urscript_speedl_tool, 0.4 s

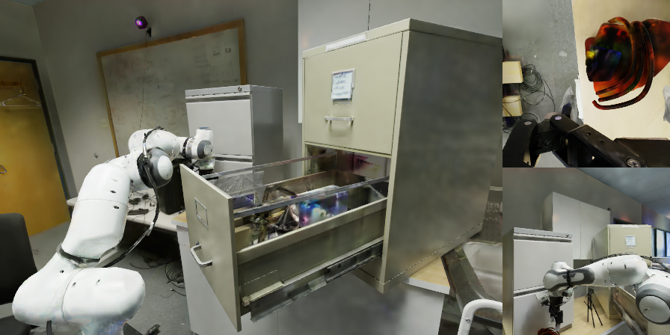R -249 448 1175, -6 100 4, 56 0 83, 80. Camera 590, -1 24 97, 100 5 0

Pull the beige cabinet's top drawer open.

speedl(in_tool([-0.026, -0.093, -0.202, -0.05, 0.01, -0.49]), a=5)
rq_move(0)
